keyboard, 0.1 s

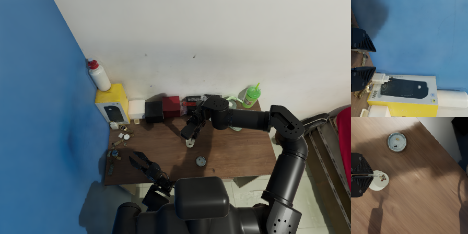R 82 1006 429, -5 100 -7, -79 1 62, 4. L -245 1039 328, -80 5 60, 60 0 80, 27. Camera 1146, -1 88 48, 100 1 0

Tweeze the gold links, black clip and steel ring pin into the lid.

R> d2 s5 x4
